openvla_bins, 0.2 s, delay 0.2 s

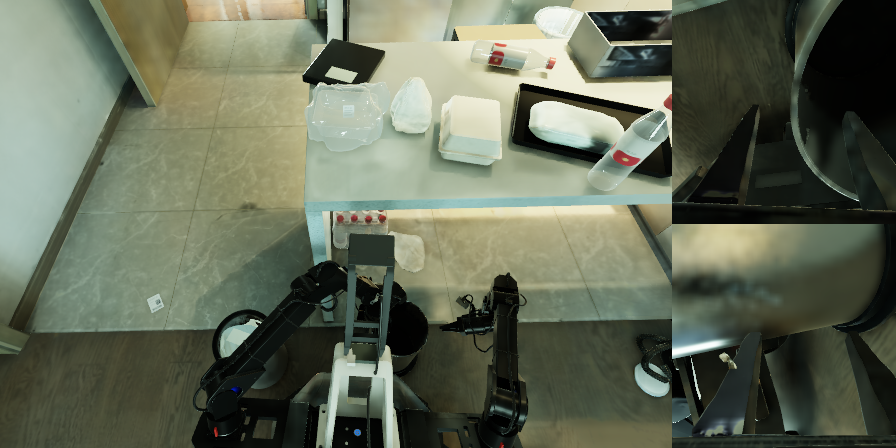R 385 382 1296, -91 22 35, 41 39 82, 44. L 121 318 1180, 5 41 91, 97 19 -14, 44. Camera 1477, -1 -54 -84

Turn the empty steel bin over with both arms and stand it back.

128 128 128 128 128 128 114 128 131 133 128 128 128 110
